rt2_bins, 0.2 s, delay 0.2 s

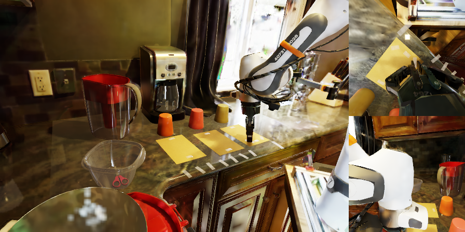R 276 -225 23, -15 0 -99, -1 100 0, 13. Camera 326 593 416, 31 -87 -37, -94 -35 4

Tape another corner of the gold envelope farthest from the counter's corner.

0 128 128 128 128 127 128 255
